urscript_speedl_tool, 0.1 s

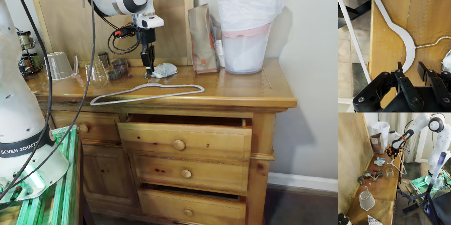R -104 275 910, -1 100 0, 14 0 99, 35. Camera 346, -5 46 89, 99 10 0

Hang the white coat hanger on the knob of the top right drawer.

speedl(in_tool([0.007, 0.016, 0.014, 0.00, 0.00, 0.00]), a=5)
rq_move(152)
